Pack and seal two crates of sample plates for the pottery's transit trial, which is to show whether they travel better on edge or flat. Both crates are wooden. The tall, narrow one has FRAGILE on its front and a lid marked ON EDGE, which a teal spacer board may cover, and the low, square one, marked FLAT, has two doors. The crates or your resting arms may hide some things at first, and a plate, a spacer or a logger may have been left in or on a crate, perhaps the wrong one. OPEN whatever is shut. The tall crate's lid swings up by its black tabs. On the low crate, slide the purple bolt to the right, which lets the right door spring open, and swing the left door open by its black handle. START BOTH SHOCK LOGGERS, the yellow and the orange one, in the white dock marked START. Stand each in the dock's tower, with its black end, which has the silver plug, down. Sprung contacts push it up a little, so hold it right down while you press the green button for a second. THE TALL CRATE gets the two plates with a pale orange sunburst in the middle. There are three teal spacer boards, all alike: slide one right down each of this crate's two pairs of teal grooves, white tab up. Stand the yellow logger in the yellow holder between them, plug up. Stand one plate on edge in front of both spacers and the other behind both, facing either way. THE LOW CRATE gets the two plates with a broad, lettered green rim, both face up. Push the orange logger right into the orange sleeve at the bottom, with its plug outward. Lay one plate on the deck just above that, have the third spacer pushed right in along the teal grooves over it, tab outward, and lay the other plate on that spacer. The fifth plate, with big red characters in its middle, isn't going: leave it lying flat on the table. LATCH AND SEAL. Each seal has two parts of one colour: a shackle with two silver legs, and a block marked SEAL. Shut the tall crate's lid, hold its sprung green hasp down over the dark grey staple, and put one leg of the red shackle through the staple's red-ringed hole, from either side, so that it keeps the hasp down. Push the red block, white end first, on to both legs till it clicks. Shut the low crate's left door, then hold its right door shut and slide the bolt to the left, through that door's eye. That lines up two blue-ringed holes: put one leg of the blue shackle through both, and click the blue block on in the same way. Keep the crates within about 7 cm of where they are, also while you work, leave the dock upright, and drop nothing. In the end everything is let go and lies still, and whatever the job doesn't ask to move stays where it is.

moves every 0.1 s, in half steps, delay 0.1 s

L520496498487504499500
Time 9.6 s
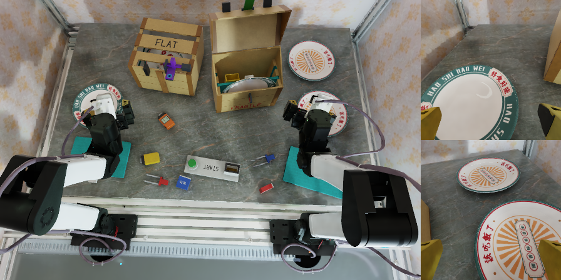C571 R581692344525545586595505470094 L415689347468535588595512530094

L540494496473508495500
L570466500463514492500
L587438506460518490500
L590448502454520491485
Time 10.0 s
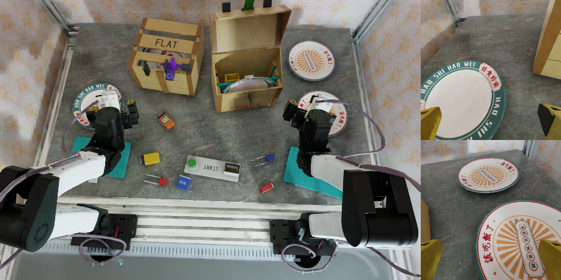C571 R581692344525545586595505470094 L422686348473545585596513524094

L584474492446518493485
L564502483448514497492
L573492483448516494483
L583480489448518494483
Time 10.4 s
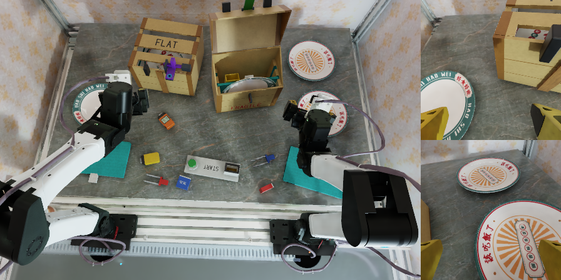C571 R581692344525545586595505470094 L436676351483559579599512512077

L591466496451520492467
L588464497456518492476
L569484486456516495487
L567494486455516497492
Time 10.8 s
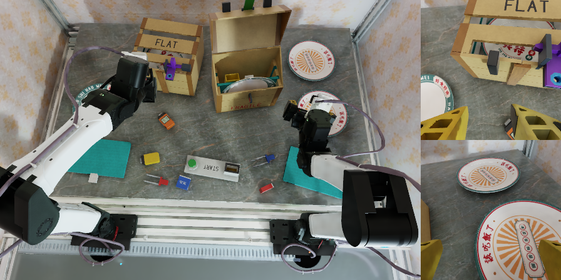C571 R581692344525545586595505470094 L450668355493573568600509500041

L571492491455516497492
L566488495460516497495
L565488504464518497500
L555494505466518498500
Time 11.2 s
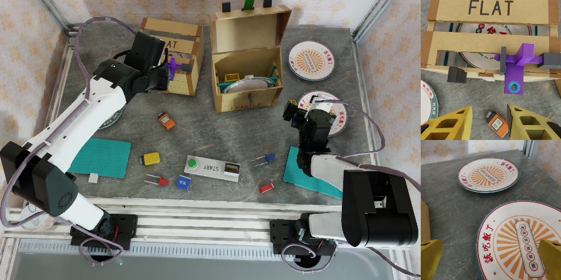C571 R581692344525545586595505470094 L461664359500583556599506491033

L550498509469518500500
L538504502476516502500
L524502498482514503500
L514498499487510502500
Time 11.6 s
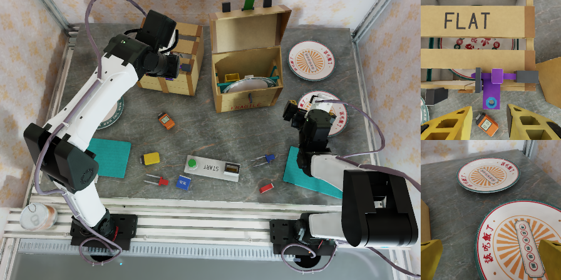C571 R581692344525545586595505470094 L468662364504588548599503485033

L512494507490508501500
L508494510493506500500
L507498509495504501500
L504500505495504501500
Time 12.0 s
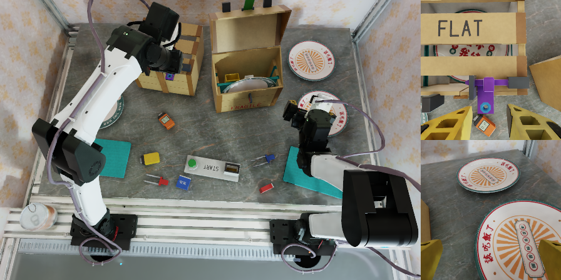C571 R581692344525545586595505470094 L471660366506588547599502483033

L503498507495504501500
L503496511
L501498510496504500500
L498504503
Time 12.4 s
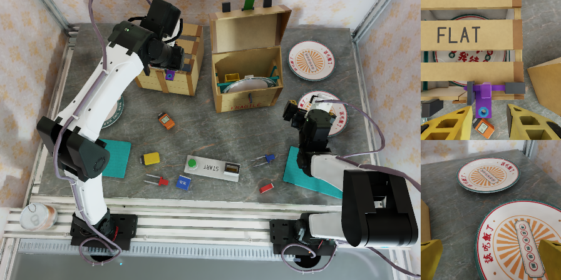C571 R581692344525545586595505470094 L472659368507588547598502483033

L495508497495502501500
L494508499
L494506499
L494508499495502501500
L496506500
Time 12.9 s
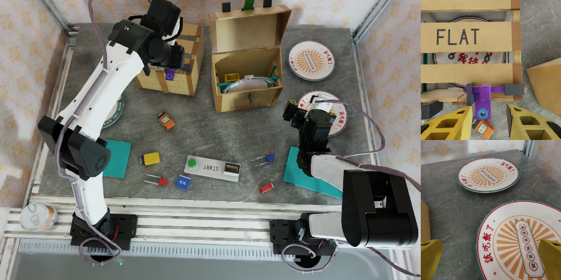C571 R581692344525545586595505470094 L472659369507588547598501482033

L498504499
hold
hold
hold
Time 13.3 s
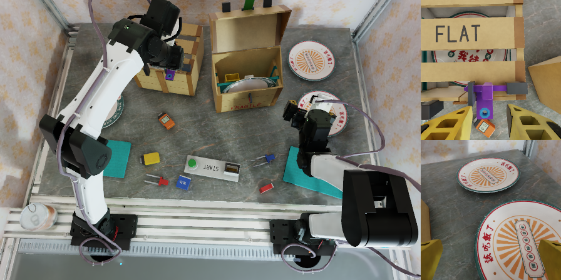C571 R581692344525545586595505470094 L471660368507589545598502482033

hold
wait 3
L504510509
L506520517503500499500
L508526521
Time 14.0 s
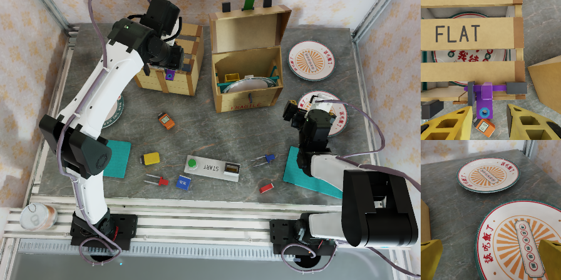C571 R581692344525545586595505470094 L471660369507589545598502482033

L508528526505502499500
L507528523505500499500
L505530522
L504530521504500498500
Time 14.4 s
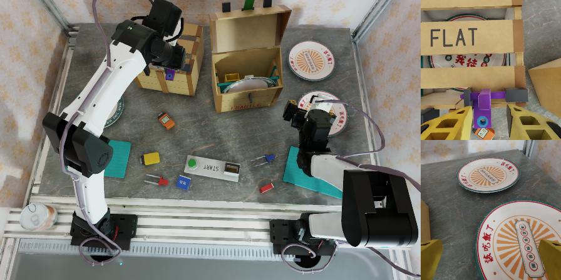C571 R581692344525545586595505470094 L473662371508589546598501481033

L499530518
L492532514500500500500
L493524512
L497514510
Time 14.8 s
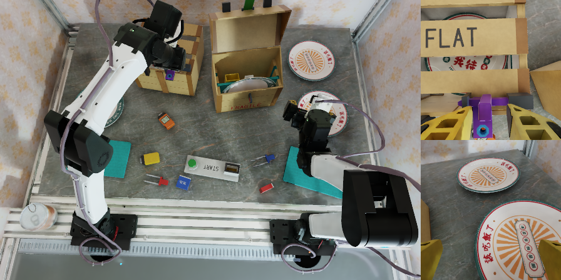C571 R581692344525545586595505470094 L472665372508589546598501481033

L500514507
L500514507
L501514505
L501514505
L500514504
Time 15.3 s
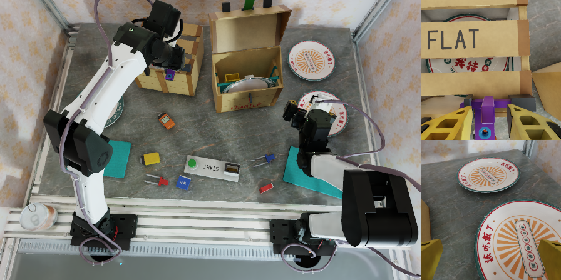C571 R581692344525545586595505470094 L472666372508588546598501481033

L500508504
L500504504
hold
hold
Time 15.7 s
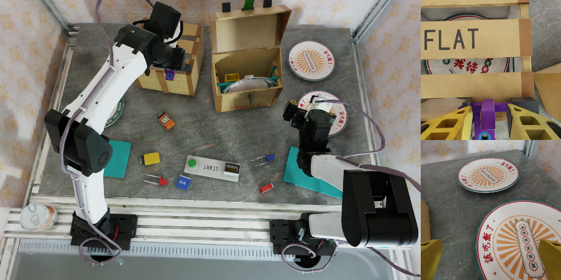C571 R581692344525545586595505470094 L472667373508588546598501481033

hold
hold
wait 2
L499502497499500502467
L499500497499500502467
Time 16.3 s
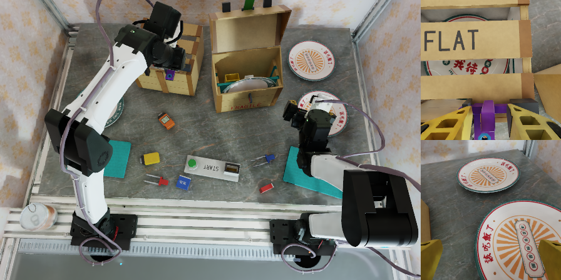C571 R581692344525545586595505470094 L472667373508588547598501481024

L499500497499500502487
L498500499499500502490
L498500499499500502490
L498500499499500502490
L507500492499498502490
L516500489498498503490
L521498485
L522500487498496503490
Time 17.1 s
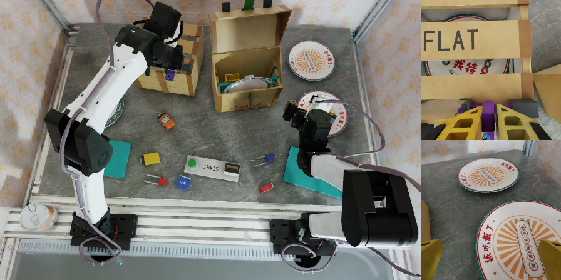C571 R581692344525545586595505470094 L472667373508588546598501481012

L525500485
L525500485
L524500487
L527500490499500502490
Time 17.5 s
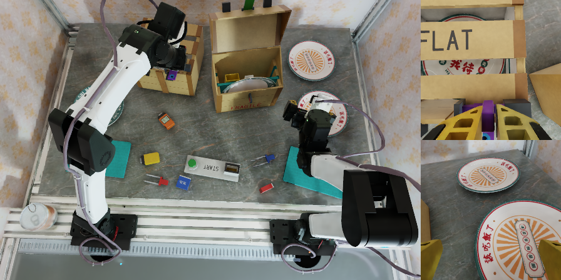C571 R581692344525545586595505470094 L474667373508588546598501481012

L526502492500502500490
L519500492
L516502493
L516502493
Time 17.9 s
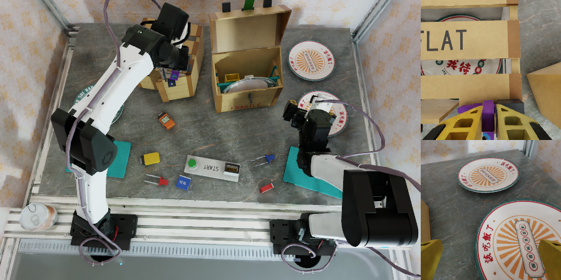C571 R581692344525545586595505470094 L476667372508588546598501481012

L516502493
L516502493
L516502493
L516502493
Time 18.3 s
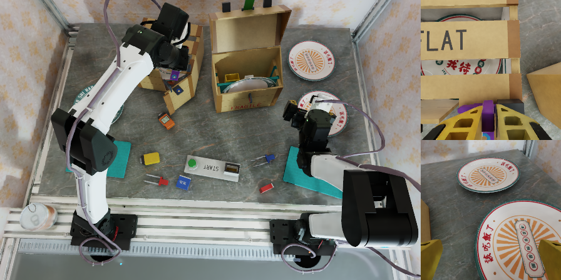C571 R581692344525545586595505470094 L476667372508588546598501481012

L513502494
L510502495
L508502495
L508502495
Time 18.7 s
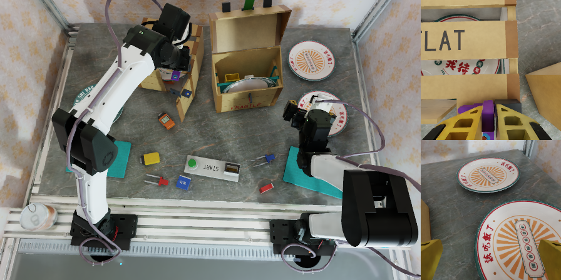C571 R581692344525545586595505470094 L476667372508588547598501482012

L508502495
L508500495
L508500495
L508502495
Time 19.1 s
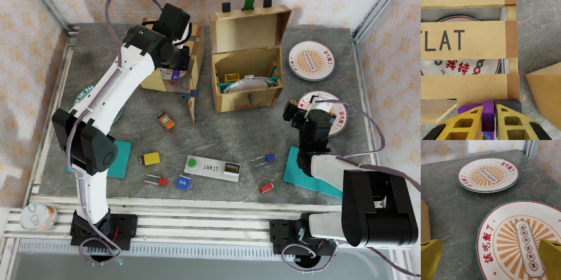C571 R581692344525545586595505470094 L476667372508588547598501482012

L508502495
L508500495
L508500495
L495476497505498499520
L483450497510496499520
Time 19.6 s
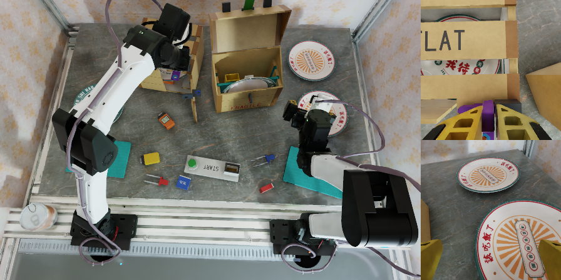C571 R581692344525545586595505470094 L477667372507588547598502482013

L484428476508496498516
L474406461507492500500
L456390464509480493500
L439372473513468487500
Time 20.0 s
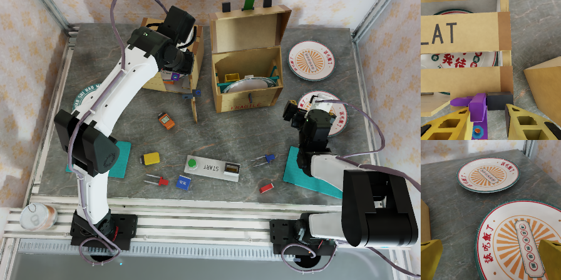C571 R581692344525545586595505470094 L478666369505589545598504481030

L426390479513456482500
L417416483511446481500
L417436487510442480500
L414452492508440479500
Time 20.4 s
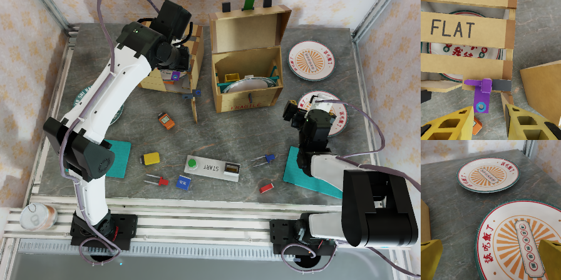C571 R581692344525545586595505470094 L475658365505588547600498495030

L414454500510438480500
L416450503513438478500
L421446504516438477500
L422446505517438475500
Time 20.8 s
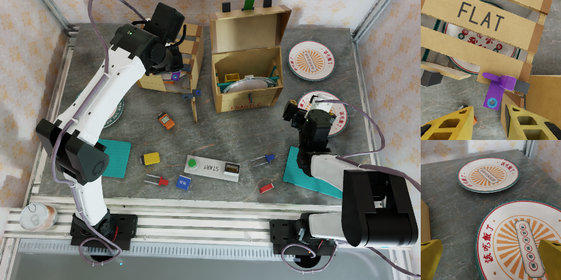C571 R581692344525545586595505470094 L469660364499589545598491519030

L423450507517438475500
L422456509516440477500
L421462506513440478500
L420464505512440479500
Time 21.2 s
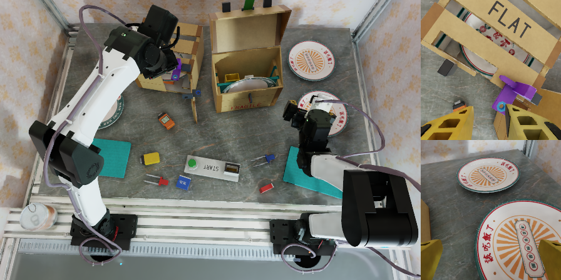C571 R581692344525545586595505470094 L463661364496589545590484541030

L427472505509446485500
L433476506509456489500
L439480505507464492500
L441486504505470496500
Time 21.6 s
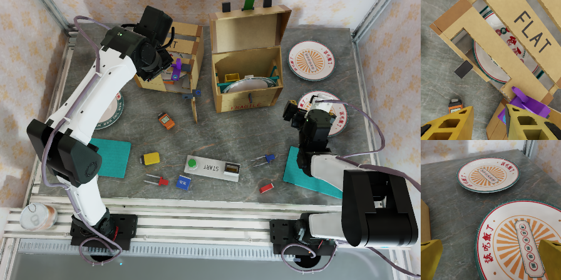C571 R581692344525545586595505470094 L459663364493590543579479558030

L444486504504474498500
L446488505503476499500
L447490503503480502500
L450494505502482501500
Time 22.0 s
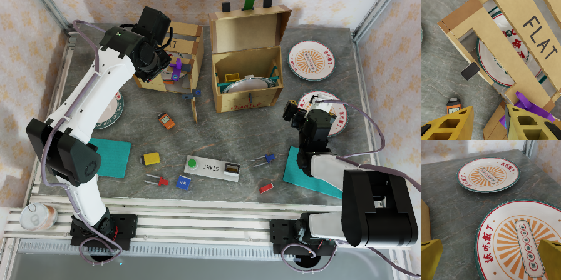C571 R581692344525545586595505470094 L458664364492591542574477563030

L451500508501482498500
L453498512500482496500
L456498511502484497500
L462496510502488497500
